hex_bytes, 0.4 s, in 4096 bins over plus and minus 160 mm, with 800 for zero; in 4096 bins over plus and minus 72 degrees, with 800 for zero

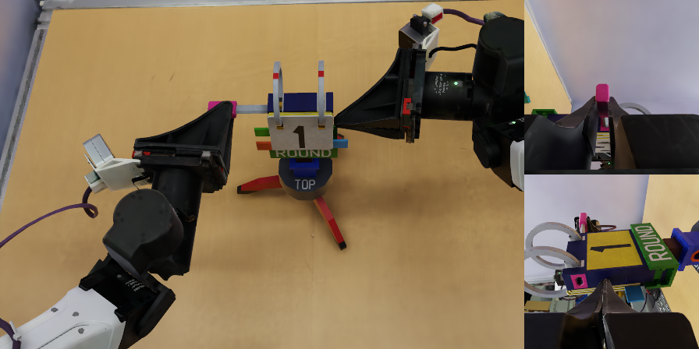R 36 633 380, -98 10 19, 10 99 0, 0. L -114 609 377, 11 0 99, -1 -100 0, 12. Camera 854, -9 90 43, 99 10 0

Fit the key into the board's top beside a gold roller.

7F68047FA800800800FFF79880A804800800800FFF
